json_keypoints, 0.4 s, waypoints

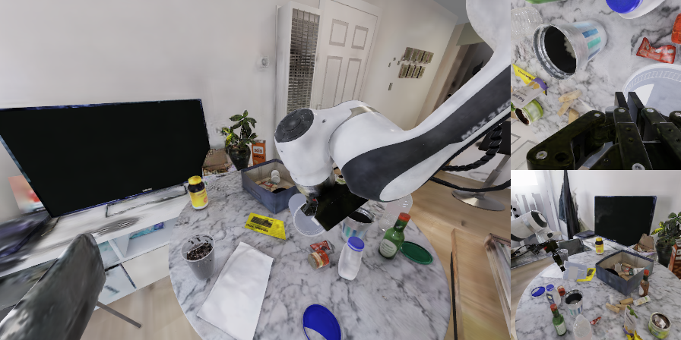R 468 110 193, -5 -56 -83, 38 76 -54, 8. Camera 331 531 529, 65 -61 -45, -69 -72 -3
{"arm": {"points": [474.0, 177.0, 291.9, 462.8, 98.9, 200.4, 473.5, 120.4, 185.2]}}

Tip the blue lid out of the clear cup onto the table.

{"arm": {"points": [544.2, 61.5, 336.9, 487.2, 37.8, 233.5, 497.2, 53.8, 226.2]}}
